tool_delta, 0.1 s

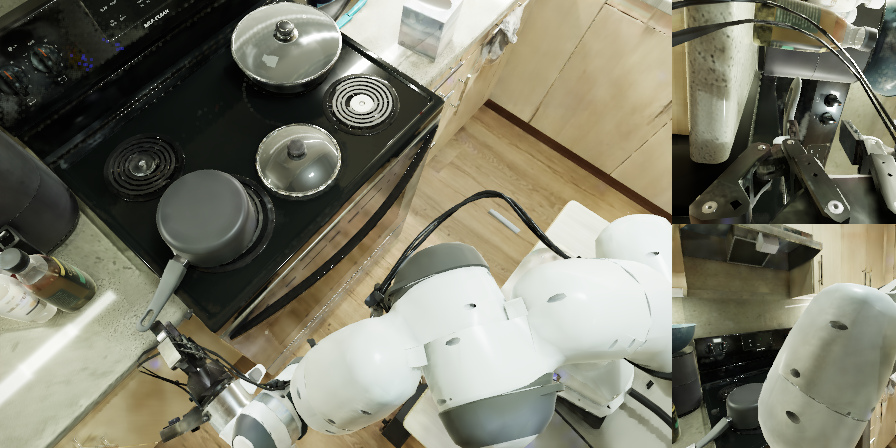R -327 837 157, -71 -6 70, -6 -99 -15, 41. Camera 866, 0 91 41, 100 0 0

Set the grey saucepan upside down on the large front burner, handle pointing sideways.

R495495499502500499501
